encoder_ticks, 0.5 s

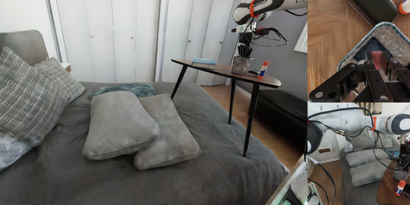R joints -42 31 13 -73 -19 101 -80, 562 -431 58, -12 -18 -98, -81 59 -1, 19. Camera 66 637 239, 71 -54 -45, -58 -81 6
1568,2399,2191,1217,1836,3200,1141,19

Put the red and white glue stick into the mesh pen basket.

1568,2391,2188,1196,1840,3206,1152,30
